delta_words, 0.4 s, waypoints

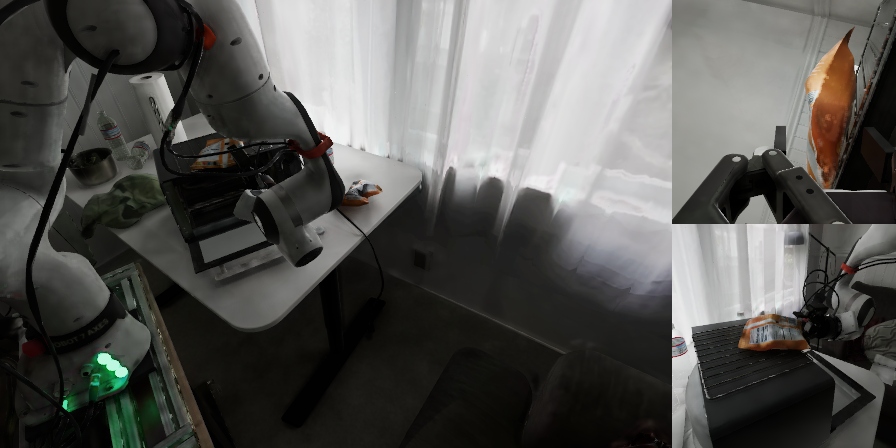R -277 412 784, -54 -28 79, 2 94 34, 59. Camera 640, -5 63 77, 100 7 0

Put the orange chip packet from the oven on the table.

R left 1 down 1 away 1 tipnear 1 cw 1 tipright 1 close 1
